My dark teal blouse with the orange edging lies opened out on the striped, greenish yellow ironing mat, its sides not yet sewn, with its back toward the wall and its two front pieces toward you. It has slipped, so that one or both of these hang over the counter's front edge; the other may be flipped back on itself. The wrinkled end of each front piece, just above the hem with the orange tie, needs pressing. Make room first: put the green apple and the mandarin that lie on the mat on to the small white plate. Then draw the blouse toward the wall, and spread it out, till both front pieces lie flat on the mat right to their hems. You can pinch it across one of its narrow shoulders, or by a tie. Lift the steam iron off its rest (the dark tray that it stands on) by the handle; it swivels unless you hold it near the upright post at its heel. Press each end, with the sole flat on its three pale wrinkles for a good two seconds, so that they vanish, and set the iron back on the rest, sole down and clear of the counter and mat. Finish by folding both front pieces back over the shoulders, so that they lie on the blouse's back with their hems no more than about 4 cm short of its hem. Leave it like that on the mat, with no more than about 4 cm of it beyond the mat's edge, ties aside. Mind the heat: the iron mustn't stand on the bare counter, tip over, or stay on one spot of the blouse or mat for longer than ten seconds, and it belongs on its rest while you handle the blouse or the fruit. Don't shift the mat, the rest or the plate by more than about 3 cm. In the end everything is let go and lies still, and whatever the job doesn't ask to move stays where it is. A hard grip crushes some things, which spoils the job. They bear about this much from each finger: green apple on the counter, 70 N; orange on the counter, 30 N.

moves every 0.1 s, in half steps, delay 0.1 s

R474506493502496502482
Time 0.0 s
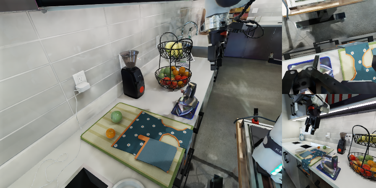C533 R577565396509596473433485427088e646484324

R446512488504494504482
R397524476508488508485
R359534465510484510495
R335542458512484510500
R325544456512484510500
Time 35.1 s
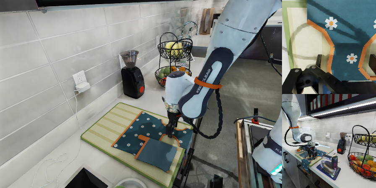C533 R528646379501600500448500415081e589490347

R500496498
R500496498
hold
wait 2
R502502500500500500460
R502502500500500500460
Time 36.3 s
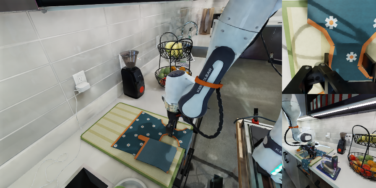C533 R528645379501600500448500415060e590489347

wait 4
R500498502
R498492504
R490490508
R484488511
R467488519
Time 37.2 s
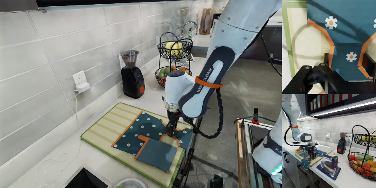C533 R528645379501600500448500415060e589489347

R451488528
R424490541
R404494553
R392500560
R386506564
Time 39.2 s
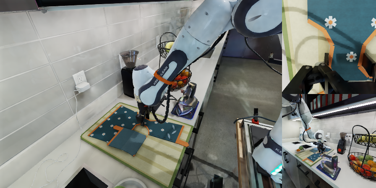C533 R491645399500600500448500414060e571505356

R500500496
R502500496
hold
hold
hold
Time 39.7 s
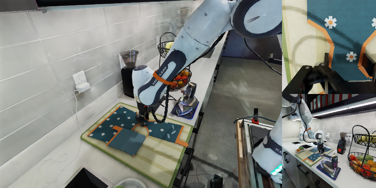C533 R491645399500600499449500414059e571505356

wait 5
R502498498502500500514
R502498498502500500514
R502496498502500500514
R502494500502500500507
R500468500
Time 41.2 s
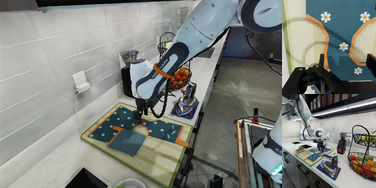C533 R487635398499600499450498414073e573502354

R355458473504504496500
R337482474504504496500
R342502484504506494500
R352512493506506494500
R384516504506506496500
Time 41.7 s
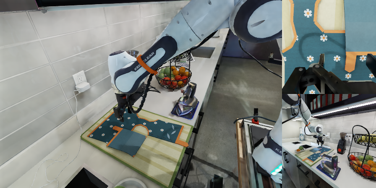C533 R464624389499600497450497413073e567508352

R408514511506506496500
R441512516506506496500
R463508517508506496500
R477506517508504496500
R485506515508504496500
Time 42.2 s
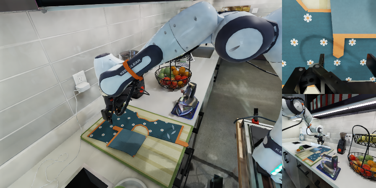C533 R451625388499600497450497413073e558518353

R490506514508504496500
R494506514508504496500
R494506512506504496500
R496504510504504498500
R498502508
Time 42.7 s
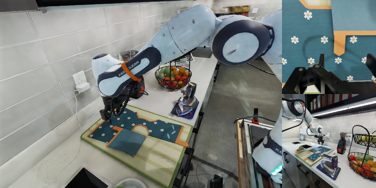C533 R450626389500600499449499414073e557520353

R500500506
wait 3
R504500498
R504500498
R504500498
R504500498
R504500498
R504500498
R504528494500498500471
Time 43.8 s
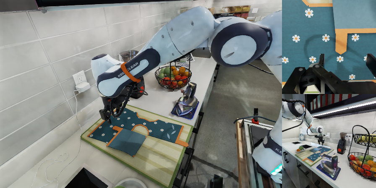C533 R449626390500600500448500415073e556521353

R504556492500498500471
R502578492500498500475
R496588496502500502484
R490576500502500504494
R488558502
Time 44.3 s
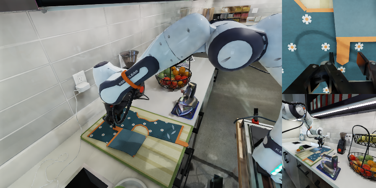C533 R452636389503600499448501414044e555524353

R486540503
R486530503
R486520503
R486512503
R486508503
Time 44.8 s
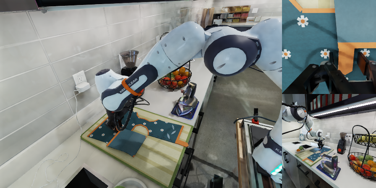C533 R452643388503600500448501414045e553527354

R486506503
R486506503
R486506503
R488506502
R492504500
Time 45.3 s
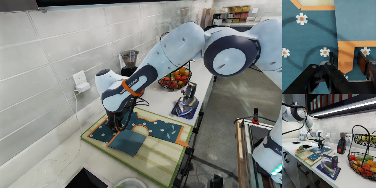C533 R451643389501600500448501414045e553528354

R494502500
hold
hold
hold
R498498498498500500460
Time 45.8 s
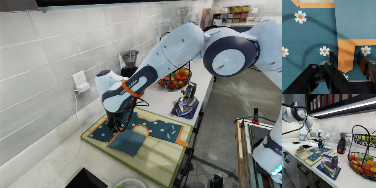C533 R450644389500600501448501414045e553528354

R498500498498500500460
R498500498498500500460
R502502500498500500469
R502502500498500500475
R502502500498500500475
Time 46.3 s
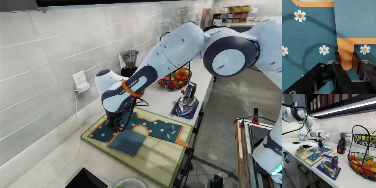C533 R450643389500600500448500414025e553528354

R502502500498500500475
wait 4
R506476498
R512448494
R526410487
R541376479
R563358464
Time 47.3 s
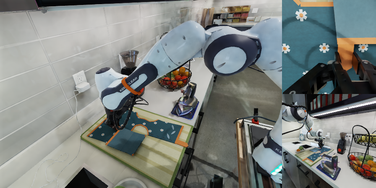C533 R449637389499600500448499415025e556523353

R586354453
R608370438
R625388426
R641412419
R651428415
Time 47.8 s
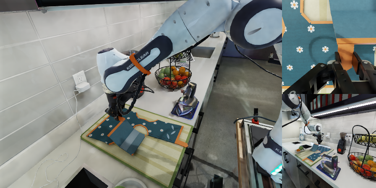C533 R461616382499600498448498414025e568506349

R655448416
R655460418
R655480418506500502490
R653492419508500502490
R649512423508500502490
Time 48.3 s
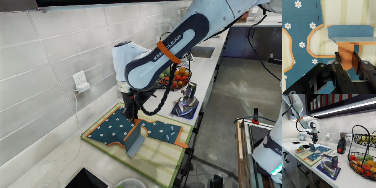C533 R483612368502600497448498415025e584492343

R645524425508500504490
R634544433508500504490
R624558438506500504490
R604562452506500504490
R585562463506500504490
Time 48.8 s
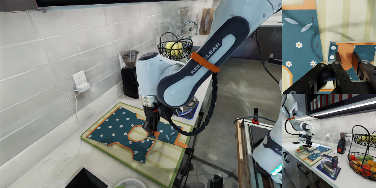C533 R502621356503600497448499415025e595486339

R565556474506500506490
R551554480506500506490
R541556483506500504490
R533562485506500504490
R524558489
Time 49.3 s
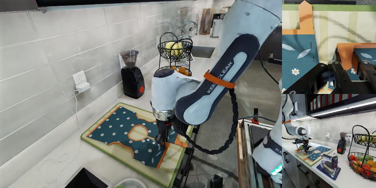C533 R513633351502600498448499415025e594486338

R520554491
R512534494
R508516496
R506506498
R504502498
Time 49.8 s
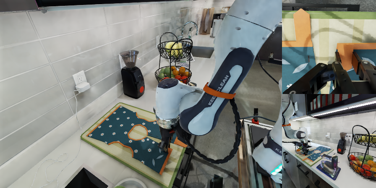C533 R515641350501600498448499415025e590488339

R504502498
R504502498
R504500498
R504500498
R504498498
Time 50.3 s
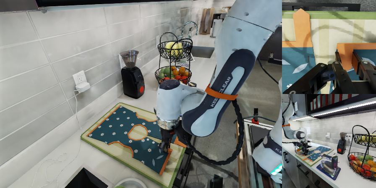C533 R515641350500600500448500415025e589488339

R504498498
R504498500
R504496500
R504496500
R504496500498498498540
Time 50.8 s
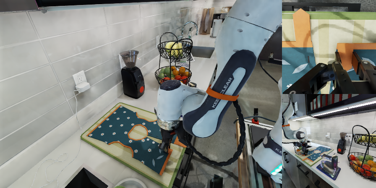C533 R515641350500600500448500415025e589488338

R504496500498498498540
R504494500498498498540
R502492500500498498540
R500464502500500500532
R502436502500500500523
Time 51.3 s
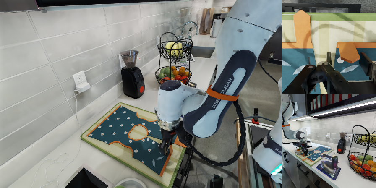C533 R516641350500600500448500415061e592487338

R506392512500494500514
R511356522500490498506
R528356553500474498500
R543368582500458496500
R560400612500442494500
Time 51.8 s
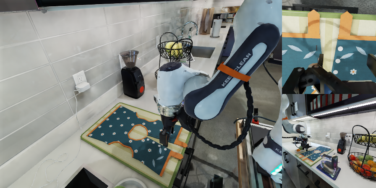C533 R517623353502600500454501411075e605483337

R571426629500430492500
R575444633498422492500
R575452633498420490500
R573454629500418490500
R569450629500418490500
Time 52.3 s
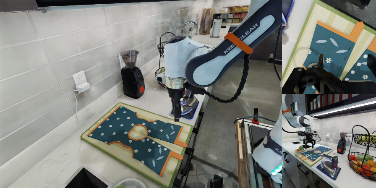C533 R531610376507600501496501400075e619481338

R565448632500418490500
R563444636500418490500
R567448642500416490500
R569450649500416490500
R573458653500418490500
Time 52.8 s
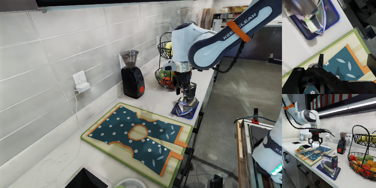C533 R545602400511599506546500411075e626480340

R574464659500420490500
R567472646500428490500
R559480634500436492500
R540486608502450492500
R525492587502460494500
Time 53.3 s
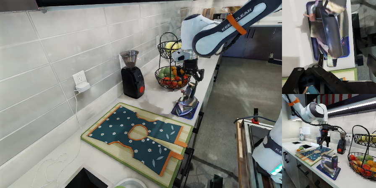C533 R560597424512599510580496440075e629481342

R506496562504474496500
R496498546504484496500
R491500536506490498500
R489500532506494498500
R489498530506496500500
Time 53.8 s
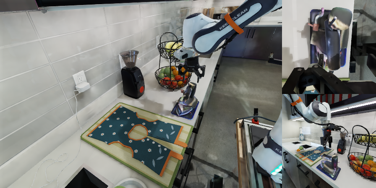C533 R563597430513599510586493450075e627481343

R489498530506496500500
R491498526
R495500518
R498500510
hold
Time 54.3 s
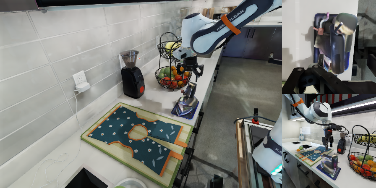C533 R561597434513598513587495451075e625481344

hold
hold
hold
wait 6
R504528502
R508558508
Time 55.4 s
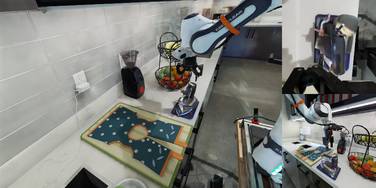C533 R561597434513598513587495452075e624481345

R512586512
R515604517
R513604516
R509596514
R506582512
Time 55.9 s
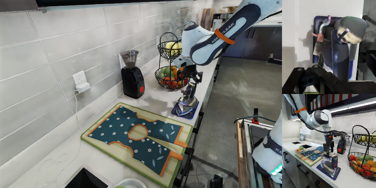C533 R563610436513598514588495452075e618482348

R504572510
R502550508
R502532506
R502516502
R500508502
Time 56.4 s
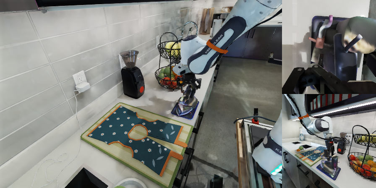C533 R564620437514598514588494452075e609484352

R500506502
R500506502
R500506502
R500504500
R498504500
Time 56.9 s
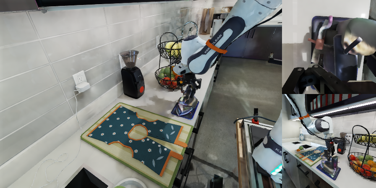C533 R564620438513598513587495451075e609484352

hold
hold
hold
hold
hold
hold
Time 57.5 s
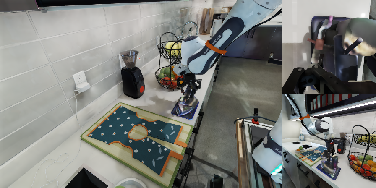C533 R564620438513598513587495452075e608484352

hold
hold
hold
hold
R500500500500502500460
R500500498500502500460
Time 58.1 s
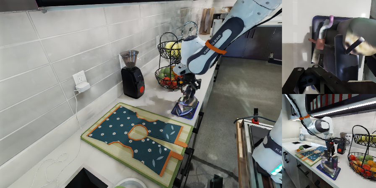C533 R564620438513598513587495452073e608484352

R500500498500502500460
R500500498500500500460
R502500498500500500460
R502500498500500500460
R502500500500500500464
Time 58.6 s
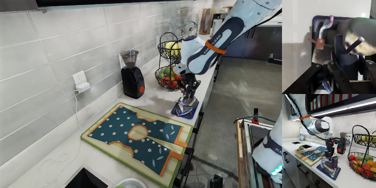C533 R564620438513598513587495452036e608484352

R502500500500500500464
R502500500500500500464
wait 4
R500492502
R500484506
R498478508
R496470510
R496444512
R496418514
R490390512500504500490
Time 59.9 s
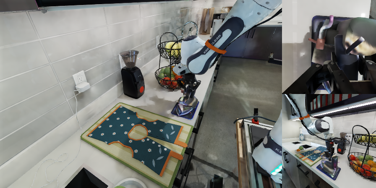C533 R564620438514598512587494451036e609484352

R480362511502506502490
R462364497504516506490
R451376480506528506490
R440402454508542506490
R432422436508554504490
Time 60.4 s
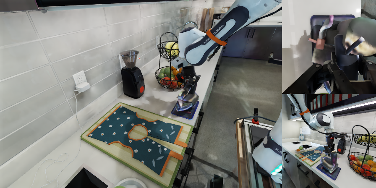C533 R562610435516598508582492443036e613483349

R429436427508560502490
R427440425506564502490
R427438427506566504490
R426436429506568504490
R426436433506568504490
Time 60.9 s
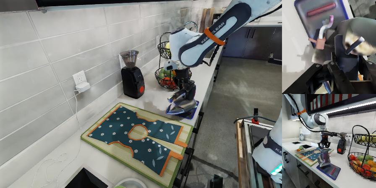C533 R550609418519598503551492414036e612482347

R426436433504570504490
R424438433504570502490
R424440433504570502490
R422444433504568502490
R422446431504568502490
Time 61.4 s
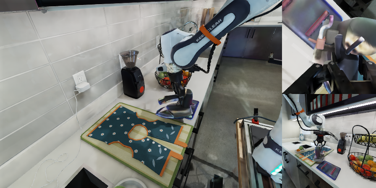C533 R538608403519598496510494401036e609482345

R422446429504568500490
R421446427502570500490
R422444429502566500490
R424444431502562502490
R436452444502550502490
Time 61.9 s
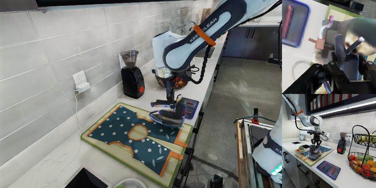C533 R527609388516598489469495405036e606483344

R446460456502540502490
R461476475502526502490
R470488491502516504490
R474490503502510504490
R476490505502508506490
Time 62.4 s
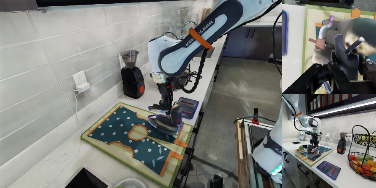C533 R523613382516598487455495411036e602484343

R478484505502506506490
R478480503502504506490
R482480503502504508490
R482480501502504508490
R486482499502504508490
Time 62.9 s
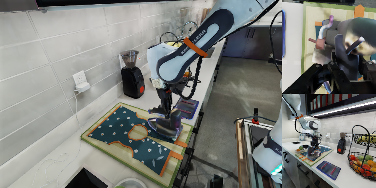C533 R522618382517598487454496411036e598485344

R488484498502502508490
R490490496502502508490
R494500496502502508490
R496508494502502508490
R498516494502502506490
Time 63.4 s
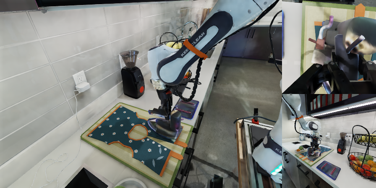C533 R522620382516598487453496412036e598486344

R498516494502502506490
R498514492
R498514492
R498514492
R498514492
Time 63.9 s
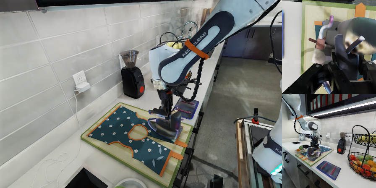C533 R523620382515598487453496412036e598485344

R498514492
R498514492
R498514492
R498514492
R498514492
R498514492
R498514492
R498514492
R502516494
R508520496
R508520496
R508520496
R508520496
R508520496
R508520496
R508520496
R508520496
R508520496
R508520496
R508520496
R508520496
R508520496
R508520496
R508520496
R508520496
R508520496
R508520496
R508520496
R508520496
R504494498
R500470500
R496440502
R490410504
R482384499
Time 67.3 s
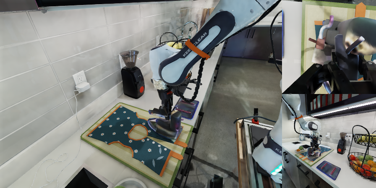C533 R523620382514598488453496412036e599485344

R474360495
R457366466
R444380438
R431406401
R422428375
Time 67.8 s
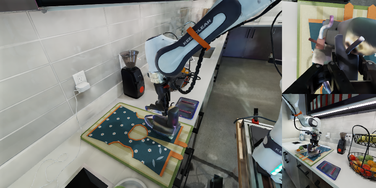C533 R516609376514598487453495412036e601484342

R417440363
R413446361
R418452381
R423458401
R440472440
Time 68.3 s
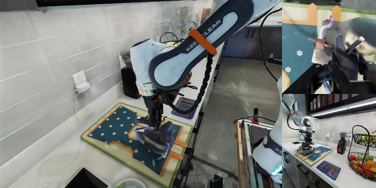C533 R504609350515598488454496411036e597485338

R455486468
R468488491
R472488501500504506490
R474482501500504506490
R474476501500504506490
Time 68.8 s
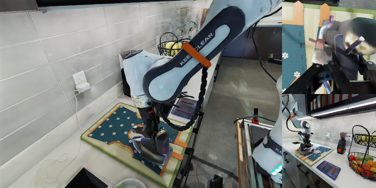C533 R502615346516598488454497411036e591487337

R478474499500504508490
R478474499498504508490
R482478497498502508490
R488482498498502508490
R492488498500502508490
